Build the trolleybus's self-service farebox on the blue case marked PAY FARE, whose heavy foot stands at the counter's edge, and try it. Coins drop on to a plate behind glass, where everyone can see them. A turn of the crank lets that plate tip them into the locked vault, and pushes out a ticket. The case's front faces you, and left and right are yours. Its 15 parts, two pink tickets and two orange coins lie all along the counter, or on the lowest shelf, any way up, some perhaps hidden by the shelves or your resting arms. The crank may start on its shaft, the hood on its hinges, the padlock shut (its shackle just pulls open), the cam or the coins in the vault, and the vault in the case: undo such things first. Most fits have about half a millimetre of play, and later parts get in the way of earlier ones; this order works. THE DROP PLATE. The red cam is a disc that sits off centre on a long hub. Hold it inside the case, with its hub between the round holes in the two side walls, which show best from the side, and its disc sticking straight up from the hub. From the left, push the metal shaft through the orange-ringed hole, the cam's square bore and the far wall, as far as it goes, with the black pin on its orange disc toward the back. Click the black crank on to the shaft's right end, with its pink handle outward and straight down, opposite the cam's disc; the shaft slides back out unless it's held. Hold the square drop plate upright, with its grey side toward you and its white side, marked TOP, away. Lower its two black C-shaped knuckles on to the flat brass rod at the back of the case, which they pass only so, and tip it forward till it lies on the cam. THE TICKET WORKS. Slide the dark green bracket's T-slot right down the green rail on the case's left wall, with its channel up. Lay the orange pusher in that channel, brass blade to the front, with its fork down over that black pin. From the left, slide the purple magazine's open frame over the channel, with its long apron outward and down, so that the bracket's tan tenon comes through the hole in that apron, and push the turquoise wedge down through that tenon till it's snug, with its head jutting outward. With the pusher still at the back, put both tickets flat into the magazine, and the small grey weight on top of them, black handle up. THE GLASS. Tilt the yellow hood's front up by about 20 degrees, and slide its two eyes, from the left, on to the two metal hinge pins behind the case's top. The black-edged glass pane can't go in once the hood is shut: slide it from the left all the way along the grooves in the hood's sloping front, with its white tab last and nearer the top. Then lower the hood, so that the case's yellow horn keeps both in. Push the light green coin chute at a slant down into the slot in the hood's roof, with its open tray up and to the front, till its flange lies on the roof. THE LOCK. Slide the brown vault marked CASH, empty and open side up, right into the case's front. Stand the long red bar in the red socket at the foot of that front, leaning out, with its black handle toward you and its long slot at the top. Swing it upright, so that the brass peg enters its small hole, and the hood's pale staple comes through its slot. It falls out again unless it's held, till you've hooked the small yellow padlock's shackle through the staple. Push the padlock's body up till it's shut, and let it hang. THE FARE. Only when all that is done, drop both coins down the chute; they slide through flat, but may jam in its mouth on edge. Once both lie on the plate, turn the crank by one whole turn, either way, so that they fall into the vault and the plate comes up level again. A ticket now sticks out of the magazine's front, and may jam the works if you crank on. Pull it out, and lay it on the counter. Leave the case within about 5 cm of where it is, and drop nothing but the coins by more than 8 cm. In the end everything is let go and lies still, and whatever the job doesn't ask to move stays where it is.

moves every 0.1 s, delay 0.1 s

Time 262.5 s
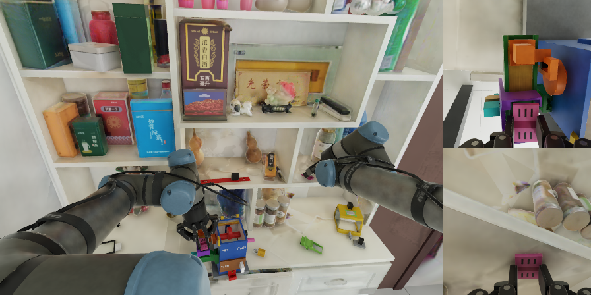C530 R591640443469584544418500443024 L492668379520597490596482520025

L500504499
L500504500
L500504500
L500503499
L500503499
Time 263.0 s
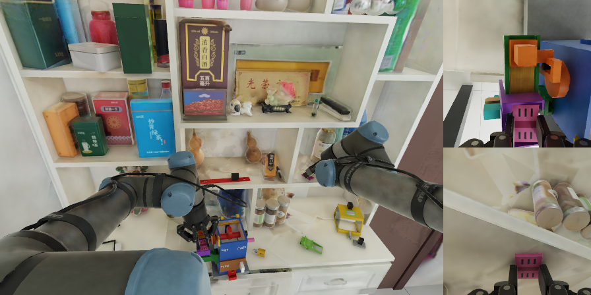C530 R591640443469584544418500443024 L492669379520597490596482520025

L500504499
L500504500
L500504499
L500503499
L500503499
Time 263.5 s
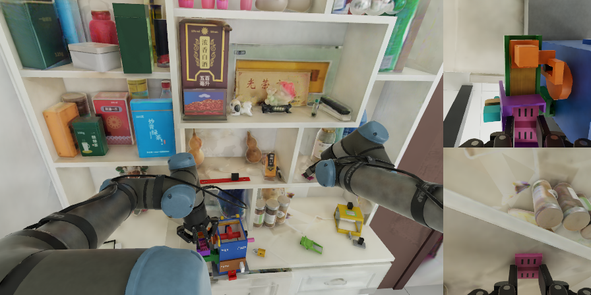C530 R591640443469584544418500443024 L492670379520597490596482520025

L500503500
L500504499
L500503499
hold
hold
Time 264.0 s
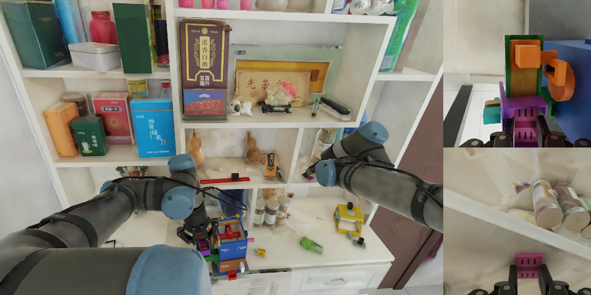C530 R591640443469584544418500443024 L492671379520597490596482520025

hold
L500500500499500500514
L500500500499500500507
L500500500500500500507
hold
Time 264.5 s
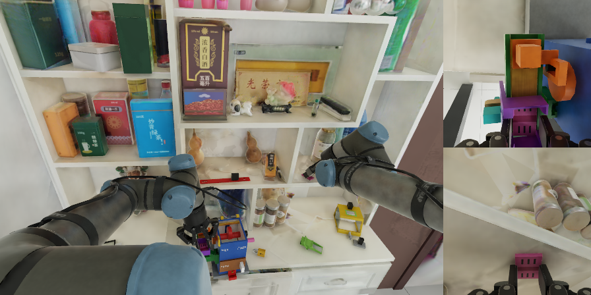C530 R591640443469584544418500443024 L492672378520597489596482520032

hold
hold
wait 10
L494483505507500504500
L483449512520498510500
L479433513525497512500
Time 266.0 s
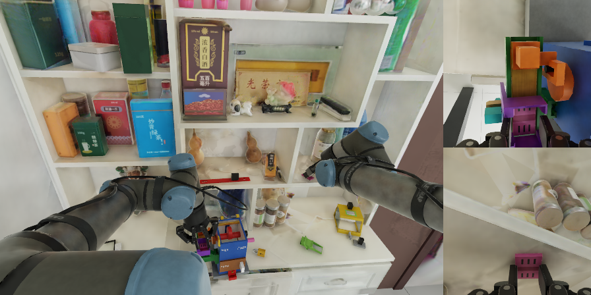C530 R591640443469584544418500443024 L491668380518598495597484519031

L486456507516498507500
L496487501504500502500
L500502499
L500502499
hold
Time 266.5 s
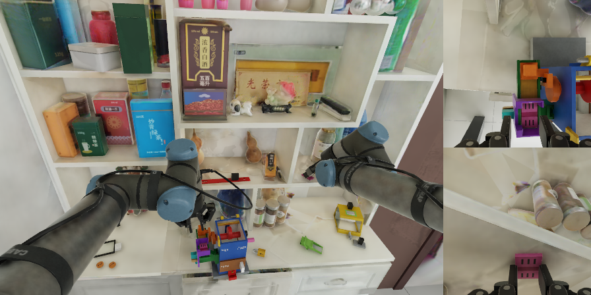C530 R591640443469584544418500443024 L486653382509599513598489518031

hold
L487506505501496502500
L454519517503488505500
L409535527506477510500
L375545525508469513500
L365544512508466515500
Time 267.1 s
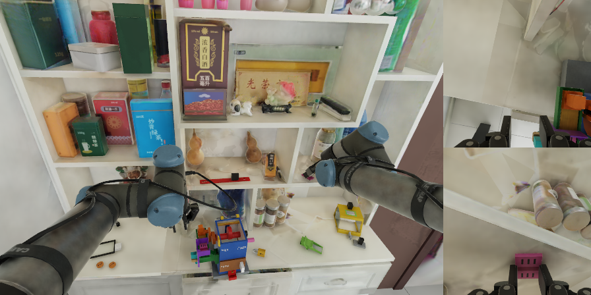C530 R591640443469584544418500443024 L466661388498598519593495535031

L379536498506469513500
L417524491504478510500
L462511493502490504500
L491504497
hold
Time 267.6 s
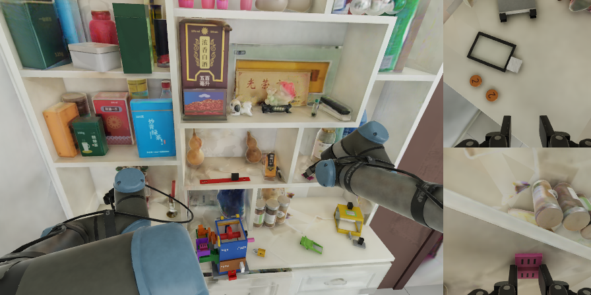C530 R591640443469584544418500443024 L426673388476595521576505565031

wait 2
L497501503
L490505511502499502500
L479511523504498503500
L467518533507497505500
L459523539508497505500
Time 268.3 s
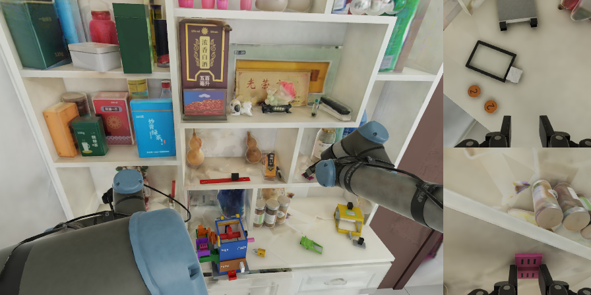C530 R591640443469584544418500443024 L421676393473593524575504566032

L454527540509497506500
L451530538509496506500
L452531533509496507500
L455530527509496507500
L462527521507497506500
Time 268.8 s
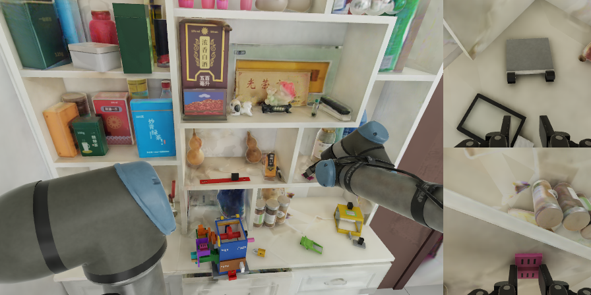C530 R591640443469584544418500443024 L400688409463586535570502571032

L470522514506497504500
L481514508503498503500
L491506503
L498502501
hold
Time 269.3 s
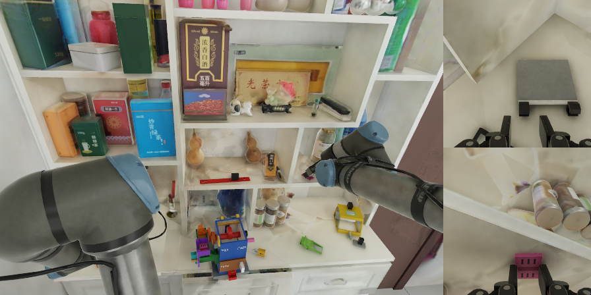C530 R591640443469584544418500443024 L390695414457581539568501573032

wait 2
L498503502
L497506503
L496508504
L496507503
L496506503
